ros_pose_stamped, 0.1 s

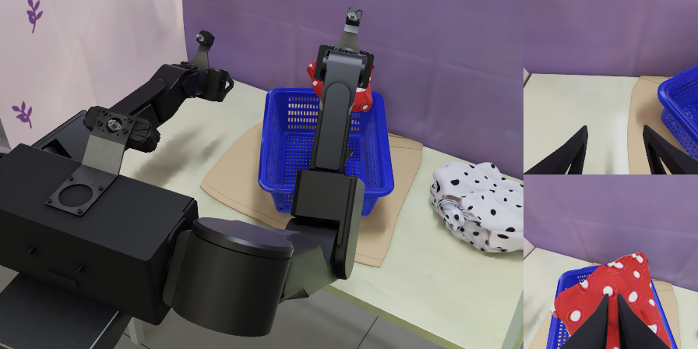R 777 -118 286, 84 24 -49, 22 -97 -9, 9. L 792 169 157, 86 -14 -50, -12 -99 7, 55. Base. Camera -347 -442 1027, 68 30 -66, 41 -91 0
right_pose: {position: {x: 0.7774, y: -0.1182, z: 0.2864}, orientation: {x: -0.859, y: -0.073, z: -0.497, w: 0.096}}
right_gripper: {position: 0.0087}
left_pose: {position: {x: 0.7925, y: 0.1692, z: 0.1566}, orientation: {x: 0.865, y: -0.036, z: 0.497, w: 0.058}}
left_gripper: {position: 0.0545}
base: {forward: 0.0000, left: 0.0000, turn_left: 0.000}

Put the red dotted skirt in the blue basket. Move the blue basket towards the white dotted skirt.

right_pose: {position: {x: 0.7819, y: -0.0920, z: 0.2816}, orientation: {x: -0.862, y: -0.072, z: -0.492, w: 0.093}}
right_gripper: {position: 0.0004}
left_pose: {position: {x: 0.8056, y: 0.1853, z: 0.1612}, orientation: {x: 0.850, y: -0.068, z: 0.519, w: 0.054}}
left_gripper: {position: 0.0557}
